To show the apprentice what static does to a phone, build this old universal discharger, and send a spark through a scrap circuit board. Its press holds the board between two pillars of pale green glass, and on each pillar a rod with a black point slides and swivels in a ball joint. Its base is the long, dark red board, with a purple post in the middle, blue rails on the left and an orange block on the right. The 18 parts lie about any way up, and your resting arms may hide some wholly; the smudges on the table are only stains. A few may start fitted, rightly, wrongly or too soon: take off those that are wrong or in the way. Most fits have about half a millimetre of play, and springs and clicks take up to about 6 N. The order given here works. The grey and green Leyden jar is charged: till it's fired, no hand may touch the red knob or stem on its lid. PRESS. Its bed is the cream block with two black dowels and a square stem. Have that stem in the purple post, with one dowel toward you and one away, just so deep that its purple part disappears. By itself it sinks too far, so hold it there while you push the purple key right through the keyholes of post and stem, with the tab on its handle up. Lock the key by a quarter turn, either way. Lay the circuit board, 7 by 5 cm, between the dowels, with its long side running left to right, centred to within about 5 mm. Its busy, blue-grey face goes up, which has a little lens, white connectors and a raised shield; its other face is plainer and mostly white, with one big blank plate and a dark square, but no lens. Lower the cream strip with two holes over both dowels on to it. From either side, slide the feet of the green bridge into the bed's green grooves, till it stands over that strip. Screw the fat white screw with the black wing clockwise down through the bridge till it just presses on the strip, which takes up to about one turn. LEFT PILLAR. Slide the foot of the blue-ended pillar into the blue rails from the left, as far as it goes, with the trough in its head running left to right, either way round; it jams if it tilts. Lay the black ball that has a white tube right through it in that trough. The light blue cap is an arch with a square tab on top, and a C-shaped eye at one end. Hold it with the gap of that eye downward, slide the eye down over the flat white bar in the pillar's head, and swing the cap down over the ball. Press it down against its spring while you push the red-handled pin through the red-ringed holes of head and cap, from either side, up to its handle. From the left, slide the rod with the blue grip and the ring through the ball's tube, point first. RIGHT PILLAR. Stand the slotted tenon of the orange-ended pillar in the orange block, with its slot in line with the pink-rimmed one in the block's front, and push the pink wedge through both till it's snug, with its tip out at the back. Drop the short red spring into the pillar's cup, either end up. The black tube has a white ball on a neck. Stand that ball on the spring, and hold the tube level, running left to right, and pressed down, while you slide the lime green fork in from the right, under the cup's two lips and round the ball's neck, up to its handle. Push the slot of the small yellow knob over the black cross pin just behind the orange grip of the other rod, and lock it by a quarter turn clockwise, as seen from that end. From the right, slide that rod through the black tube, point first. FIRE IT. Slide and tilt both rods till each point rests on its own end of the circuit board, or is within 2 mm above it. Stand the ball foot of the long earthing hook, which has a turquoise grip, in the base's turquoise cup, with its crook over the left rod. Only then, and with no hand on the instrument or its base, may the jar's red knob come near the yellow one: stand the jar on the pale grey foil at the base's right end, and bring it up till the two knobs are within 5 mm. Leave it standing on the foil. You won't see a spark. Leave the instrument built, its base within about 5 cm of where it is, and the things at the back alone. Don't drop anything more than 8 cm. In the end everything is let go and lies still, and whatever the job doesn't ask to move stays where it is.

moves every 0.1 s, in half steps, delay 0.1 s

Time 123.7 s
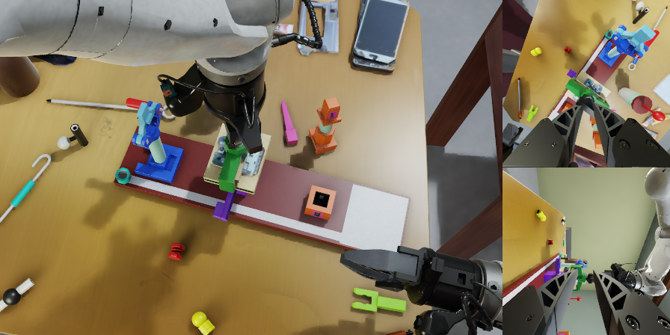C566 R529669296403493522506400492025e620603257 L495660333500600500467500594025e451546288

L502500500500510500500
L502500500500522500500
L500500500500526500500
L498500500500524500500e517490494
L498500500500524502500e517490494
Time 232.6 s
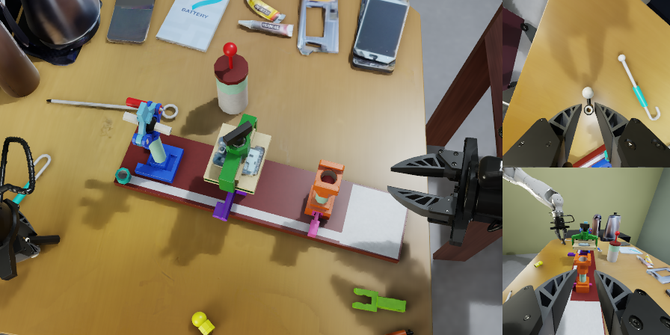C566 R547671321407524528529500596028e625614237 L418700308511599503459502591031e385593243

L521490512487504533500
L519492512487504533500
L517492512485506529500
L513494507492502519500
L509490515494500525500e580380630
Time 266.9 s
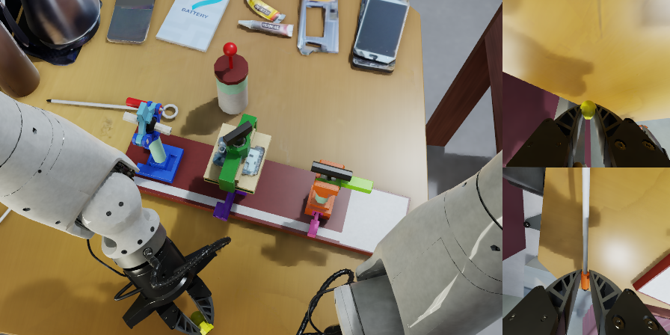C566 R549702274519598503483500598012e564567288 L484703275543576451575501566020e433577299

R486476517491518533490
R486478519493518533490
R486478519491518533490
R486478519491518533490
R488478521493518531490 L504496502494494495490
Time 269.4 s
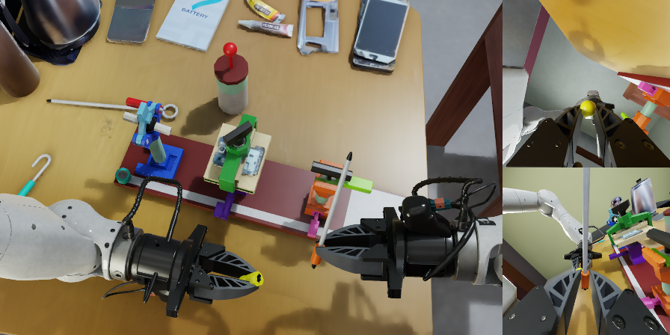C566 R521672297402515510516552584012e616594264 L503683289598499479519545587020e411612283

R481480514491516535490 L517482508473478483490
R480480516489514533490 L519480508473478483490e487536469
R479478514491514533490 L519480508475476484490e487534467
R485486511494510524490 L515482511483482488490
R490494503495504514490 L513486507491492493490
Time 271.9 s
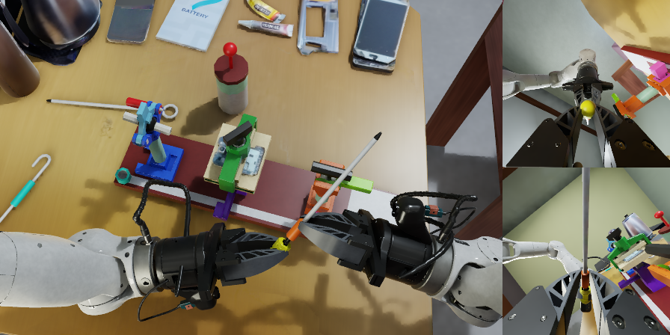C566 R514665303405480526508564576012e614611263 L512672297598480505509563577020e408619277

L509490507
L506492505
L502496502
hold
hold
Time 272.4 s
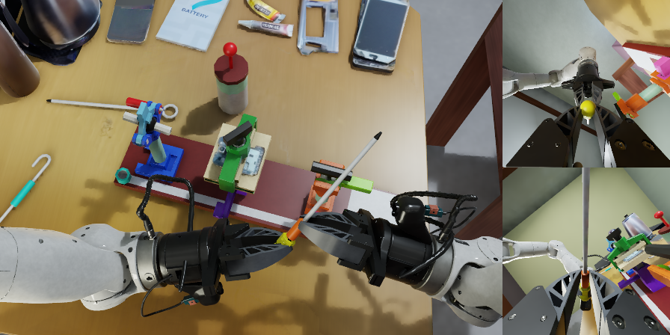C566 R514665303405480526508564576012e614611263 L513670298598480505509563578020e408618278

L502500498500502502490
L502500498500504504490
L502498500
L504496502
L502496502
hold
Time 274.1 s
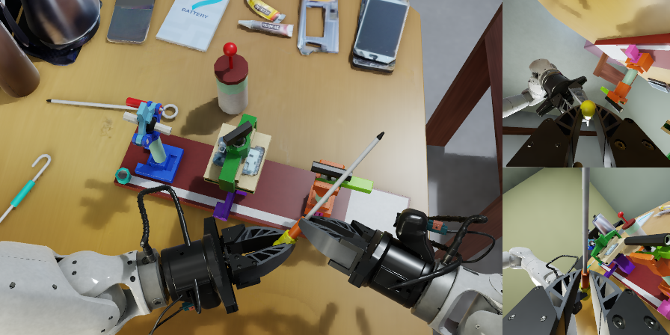C566 R515666304416508553541574553012e621601256 L514671300596499528475541588020e401611273

R499496494480522482490e514484477 L498496498519476514490
R499494494479524484490 L498496498519476516490
R497496494479524484490 L498498500519476516490e489518471
R497498494483518488490 L498498498513480511490e492520475
R495500493487510491490 L496500498509484509490
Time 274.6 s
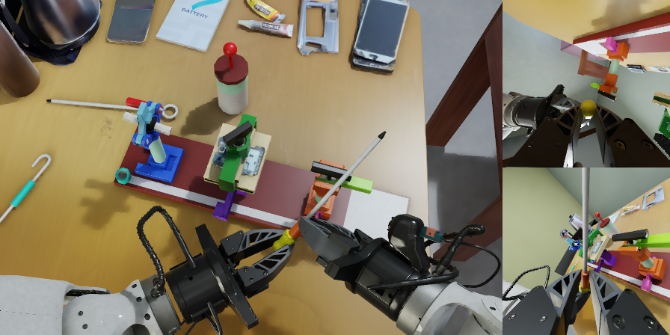C566 R515665304432531567562574528012e623596253 L514670300588506548452519586020e397612267

R496500496494506495490 L498500500506492505490
R496498498
R496502498
R498502498
R498500498e503502494
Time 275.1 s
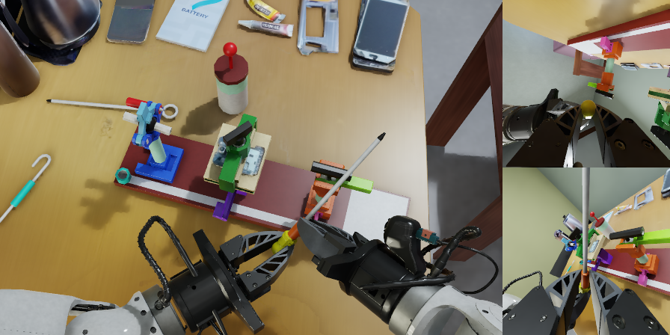C566 R515665303436535568565573523012e622596255 L513670300585507552447515584020e397614266

R498500498
hold
hold
hold
L500500500500500500514
L500500500500500500510
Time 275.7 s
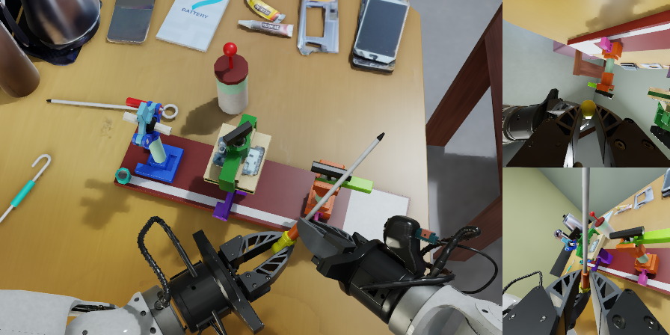C566 R515665303436536568565573523012e622596254 L513670300585507552447515584021e397614266

L500500500500500500508
R504500504 L500504498
R504500504 L500504498
R502500504
L485502489
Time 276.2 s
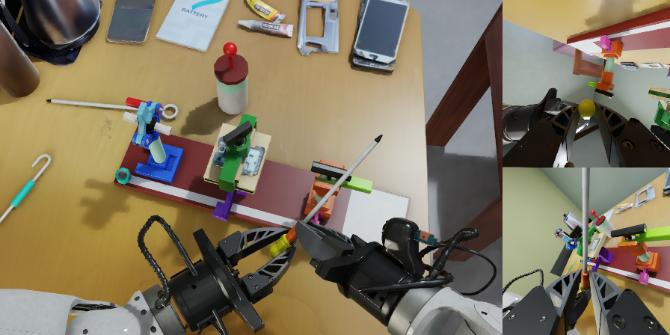C566 R515665303435536567565573523012e622596254 L513670300585506552447515584029e397614265

L470500481
R510502501499494494490 L460500476
R518504502497488488490 L460498476
R533502507496482480490 L477500484
R543504508495478473490 L493500493
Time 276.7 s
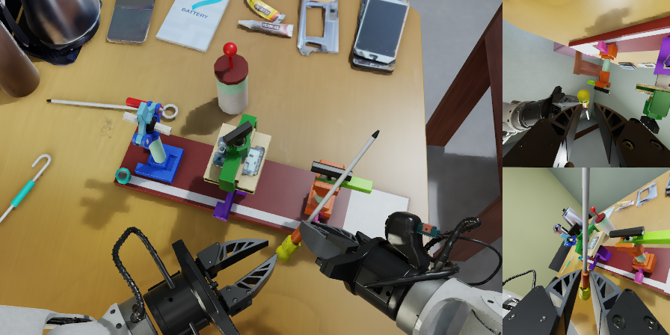C566 R517666302433542562568569527012e624593251 L506670296585506552447515584029e393610261

R549500515495478473490
R547502513495476473490
R547500515495476473490
R547502513495476471490 Le495502487
R547502513497476472490e501482492 Le495502487
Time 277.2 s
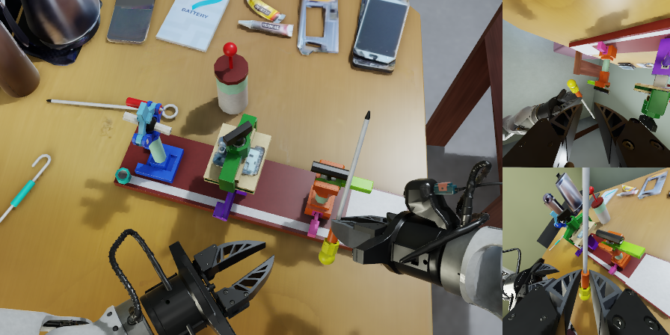C566 R528668304434562543575553539012e627584242 L506669295585506552447515584029e393610260

R545504510495476471490e498482502
R543500512495476473490
R541500512497474474490
R543502512497474472490
R543502512495474471490
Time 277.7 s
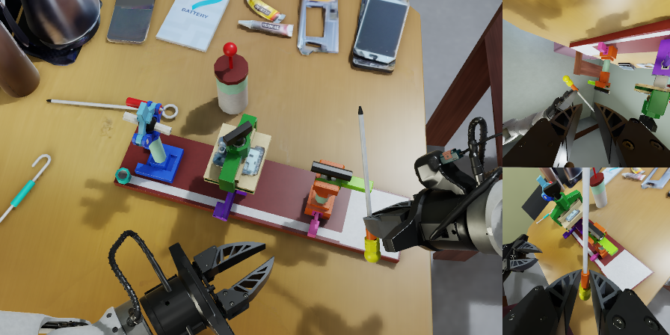C566 R540669305445580524576536554012e625578243 L506669295585507552447515584029e392610259

R543502512495472471490
R545504510495472471490
R545504510495474469490
R543504510495474469490
R543502508495472471490
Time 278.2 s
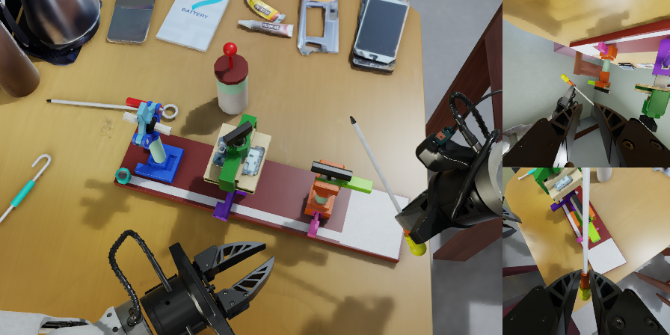C566 R551671306464593508568521570012e619569252 L506669295585507552447515584029e392610258

R543502508493474471490
R545504508493474471490e443450545
R545506508493472469490e435448544
R552506507493474467490
R548506507493474469490
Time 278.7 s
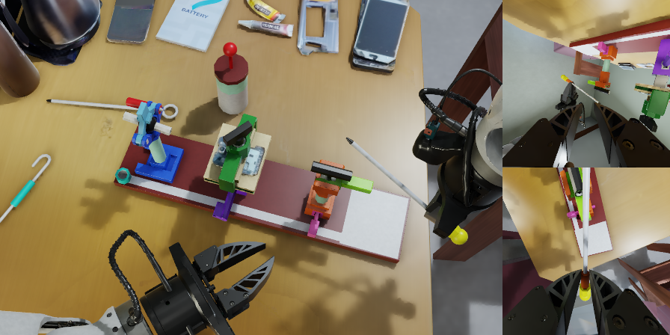C566 R562672308488599496553510585012e607559262 L506669295585507552447515584029e392610258

R528504505496484482490
R524504502497486486490e454472522 Le497502490
R530504501496484482490e446470523 Le495502489
R534500503496484480490
R520502502497492488490
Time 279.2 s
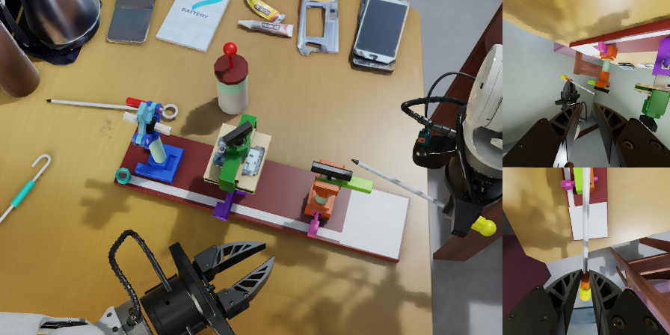C566 R570673309506599492539505592012e596553268 L506669295585507552447515584029e392611257

R516502502497492490490
R518502502497490490490
R516502502497492490490e465488513
R514502501497492490490e463488512
R516500502497492490490
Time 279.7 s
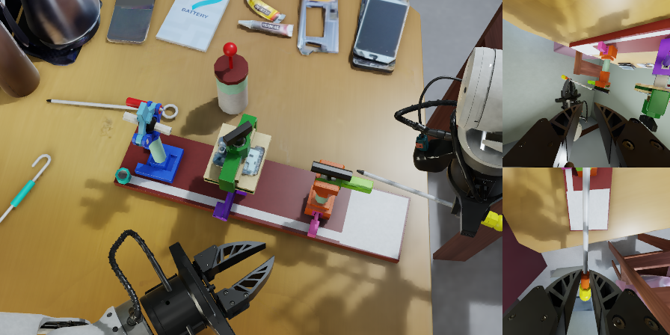C566 R574673310515598490533504594012e590551271 L506669295585507552447515584029e392611257

R514500501499494492490
R506500503499494492490
R500502504499494492490
hold
Re485496505
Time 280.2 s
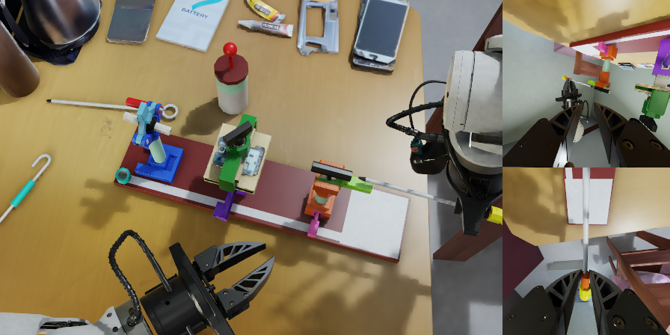C566 R575673311522597490528503596012e585551273 L506669295585507552447515584029e392611257

Re488494501
hold
hold
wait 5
R496500502500500502490
R492502503502500502490
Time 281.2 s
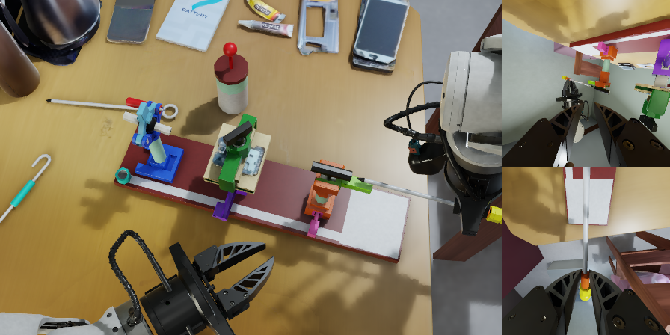C566 R575673311523597490528503596012e583550274 L506669295585507552447515584029e392611257

R492502503504500502490
R490502501
R490502499
R488500501
R488500501e483496504
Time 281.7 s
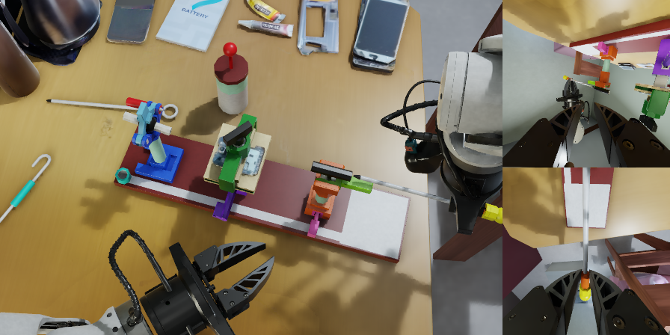C566 R574673312522597492528502596012e583550274 L506669295585507552447515584029e392611257

R486500503e479496506
R494500503
R494500503
R490500503
R486500501
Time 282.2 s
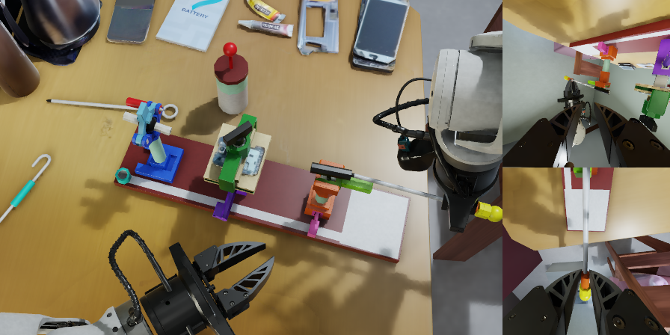C566 R571673312522597492528502596012e581550274 L506669295585507552447515584029e392611257

R488500501
R490500501
R488500503
R486500503
R488500501e484496502
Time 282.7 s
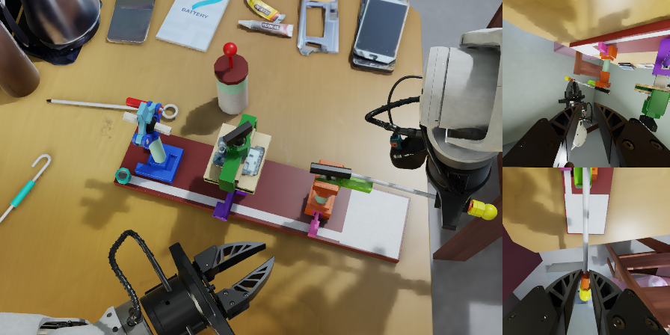C566 R569673313522597492528501596012e579550275 L506669295585507552447515584029e392611257

R486502501500498504490e486496503
R485500505
R483500504499498506490
R500500500500500500490
R500500500
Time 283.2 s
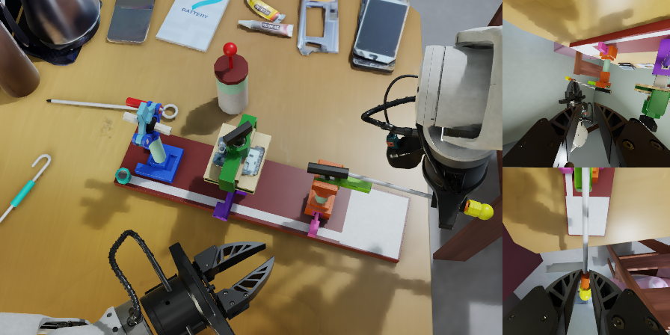C566 R568673313522597492527502596012e577549276 L506669295585507552447515584029e392611257

hold
hold
hold
R496498502498498500490
R498494502498498498490
R500492504499496494490
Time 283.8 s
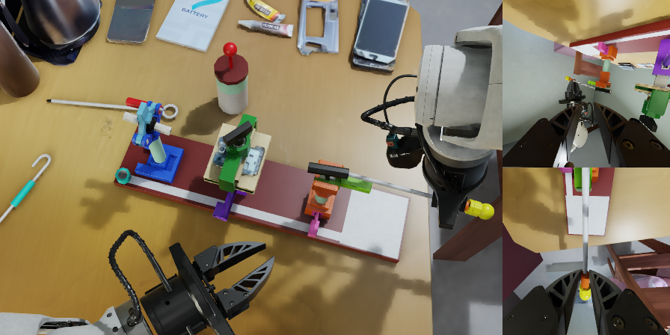C566 R569673313522597492527502596012e577549276 L506669295585507552447515584029e392611257

R499490506499496492490
R499488506501496494490
R500492504
R500492504498498496490e478492500
R500490504497498490490e463494504
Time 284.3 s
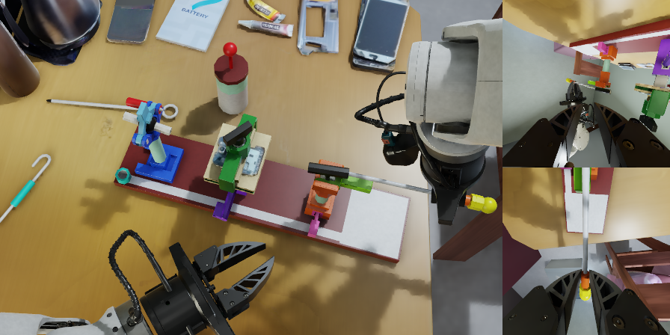C566 R568671314527596492525501597012e573548276 L506669295585507552447515584029e392611257

R501488506499498488490
R502494504499500494490
R502494502
R502494504500498496490
R500494504e472496499
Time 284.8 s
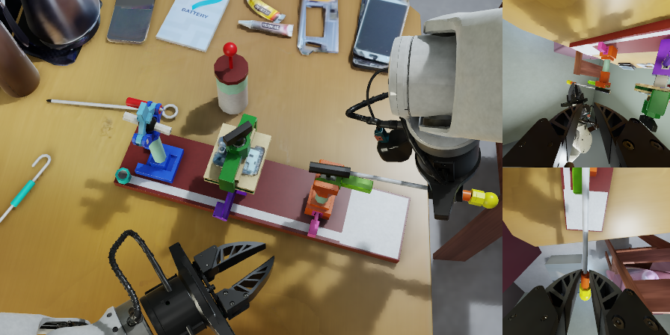C566 R568669315532594491524501597012e568548276 L506669295585507552447515584029e392611257

R494498503500500496490e470496501
R496500504
R494500503
R490500501498498502490
R490502501
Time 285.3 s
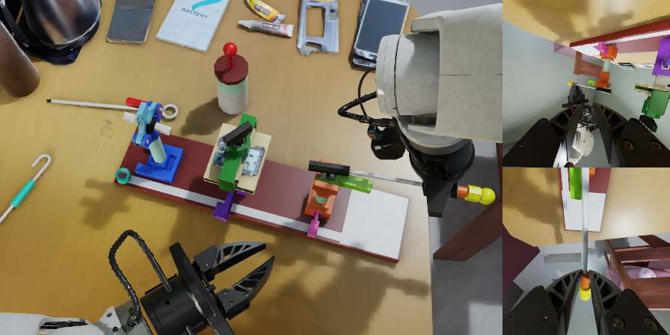C566 R567669316534594492524500597012e564547277 L506669295585507552447515584029e392611257

R492502503
R490502501500502500490
R488500501
R490500503e476500502
R492500503e474500501
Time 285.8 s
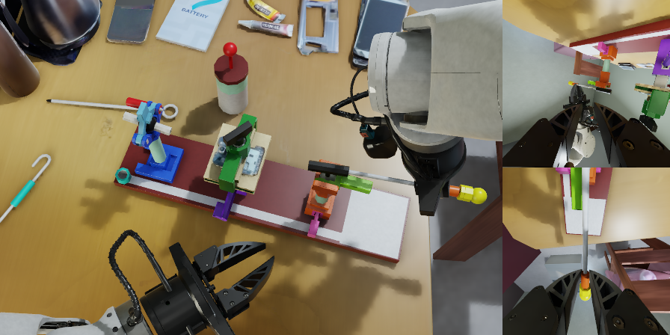C566 R564669316533594491524501597012e563548277 L506669295585507552447515584029e392611257

R494500503
hold
hold
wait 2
R492500501500502498490
R482500504
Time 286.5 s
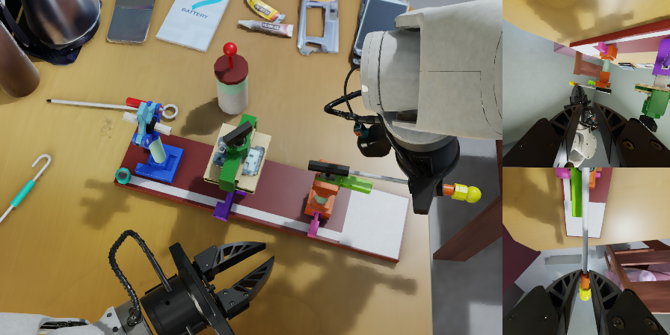C566 R563669317533594491525500597012e559548277 L506669295585507552447515584029e392611257

R465502509498500496490
R457502510
R450502513498498496490
R451502511e449516505
R449504511498500496490e449518505
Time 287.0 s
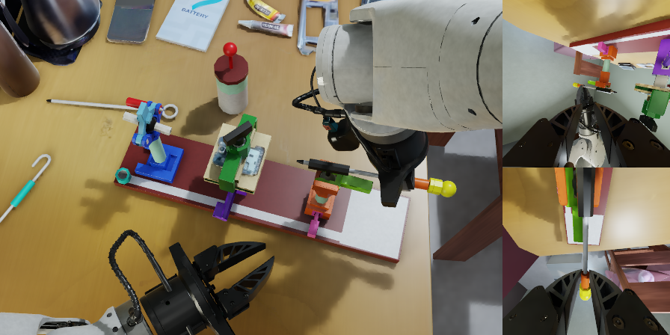C566 R553669319536593490525501597012e552551279 L506669295585507552447515584029e392611257

R459502510499500494490
R471502507
R476502504
R478502504498500498490
R478502504
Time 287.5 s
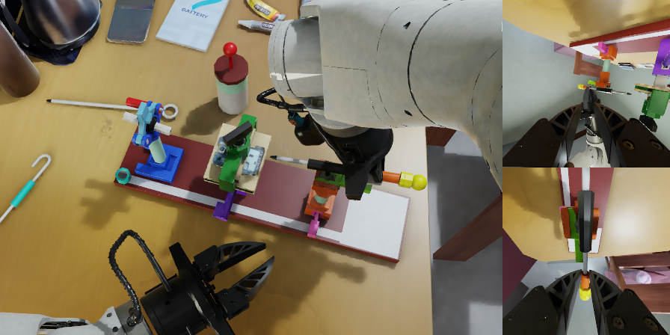C566 R545669321539592489526500597012e544554280 L506669295585507552447515584029e392611257

R482502504500500498490
R486502503
R490502501
R492500499
R490500499498500498490
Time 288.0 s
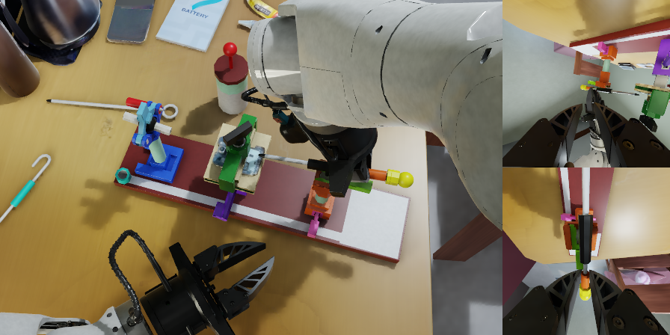C566 R541670322540591489526500597012e541556281 L506669295585507552447515584029e392611257

R488500501
R488500503
R494500501
hold
hold
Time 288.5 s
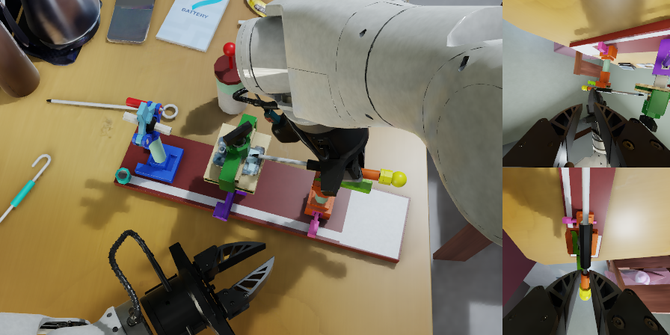C566 R539670323541591489526501597012e539558281 L506669295585507552447515584029e392611257

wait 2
R502496500497498492490
R502492502496496483490
R502494504499496488490
R504498504
R506498503
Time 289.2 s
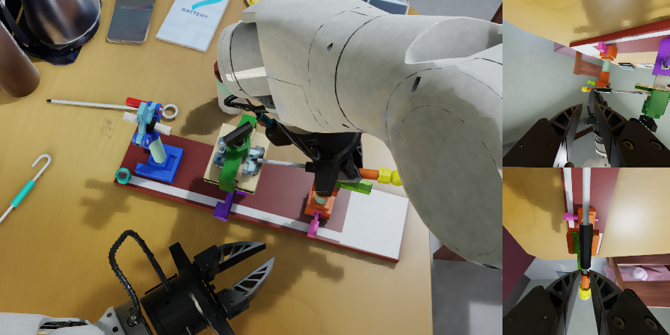C566 R538669322547587487524501597012e535560280 L506669295585507552447515584029e392611257

R506498503
R506498503
R504498502
R504498502
R504498502
R504498502500500498514
R504498502500500498510
R502500502500500500507
R496504496
R496504496
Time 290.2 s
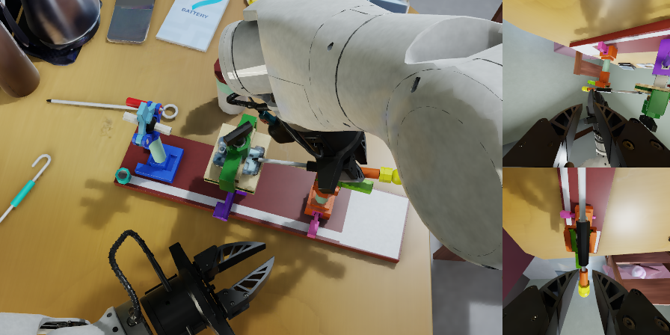C566 R539669323548587488523500597022e535559280 L506669295585507552447515584029e392610257

R496502496
R498502498
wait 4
R490484501 L500488502504506504500
R482470504 L498476504509512509500
R479462510 L490452515519516512500
R479462508 L488440521525520516500
R487476507e506494499 L481438534526522521500
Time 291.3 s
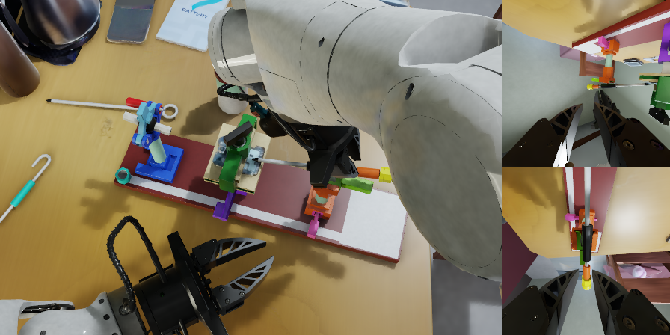C566 R536663323547587487524502597022e533558279 L506664295590510543456505590029e389605253

R495492506e514500505 L476438544524522522500
L469444555524520522500
L466446559524518522500
L476468544515510515500
L473472546513508515493
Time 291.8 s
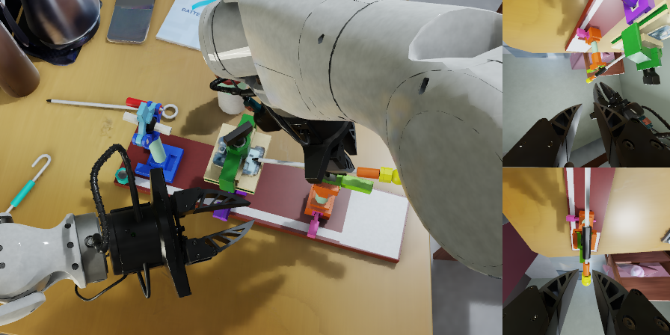C566 R535661324547587488523501597022e534557279 L500652304594521528476482595029e386595245

L467478551512514521493
L469474555514510517500
L471480555512508517500
L466486557510510521500
L466484563510510521500
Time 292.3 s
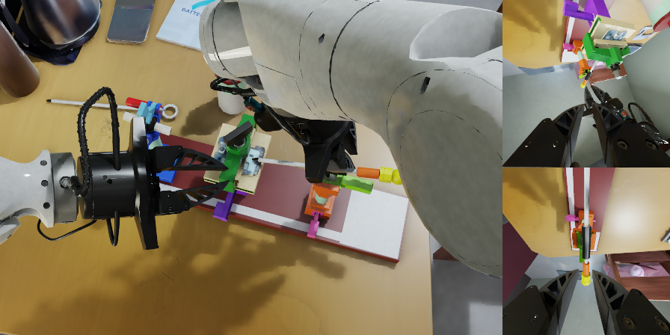C566 R535661324547587488523501597022e534557279 L492649315591536520490471595023e386593245

L466488563508510521500
L464494565508508521500
L461498569508508523500
L478498542505504515500
L480500544505502513500
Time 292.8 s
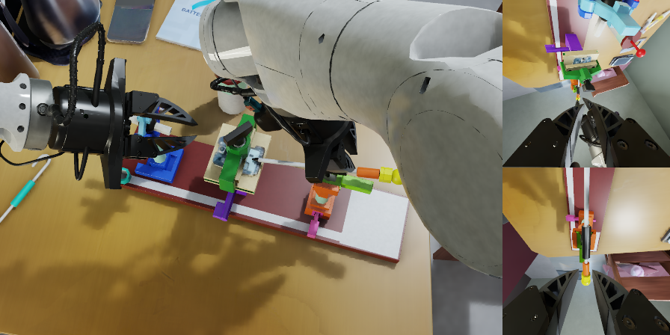C566 R535661324547587488523501597022e534557279 L482648329584551516503466594023e388594253

L469512551502504518500
L462512565504506522500
Re510502505 L480504542503504514500e513512529
Re510502505 L480508542501500514500e513516529
L470530545498502518500
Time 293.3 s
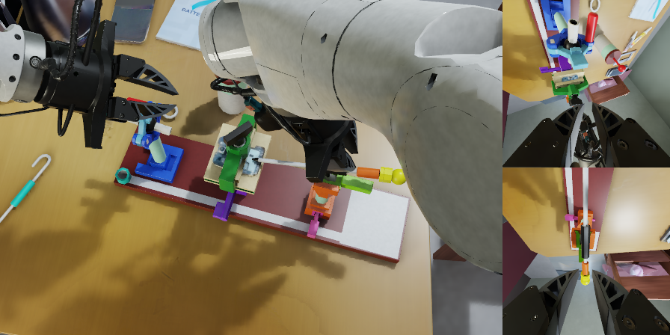C566 R535661324548587488523500597022e535557279 L475650341576563514512465593023e391594261

L464534557498502522500
L482516538501502512500
L484518537501500512500
L472536543496498520500
L471542551496498522500
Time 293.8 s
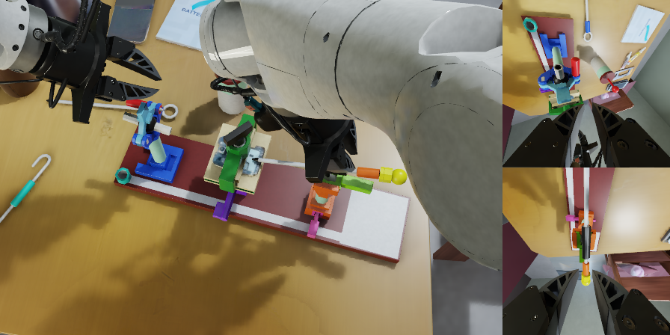C566 R535661324547587488523501597022e535557279 L468658351566574513517469593023e396596270

L485524533499500512500
L487530527497498512500
L479546534494496518500
L476556540494496522500
L487534527497498512500
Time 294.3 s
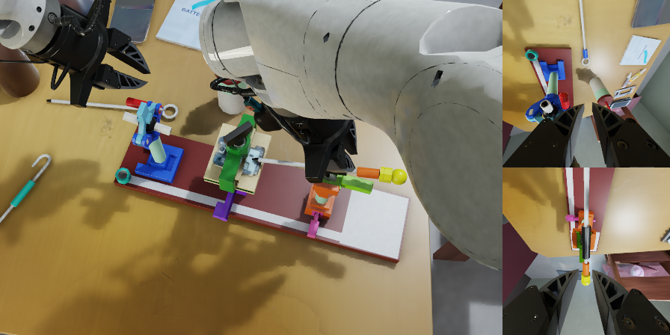C566 R535661324547587488523501597022e535557279 L461668361554584511519475595023e402598279

L492538521497496512500
L486556523494494516500
L486570525492494517500
L490546515495496512500
L495546508495494510500
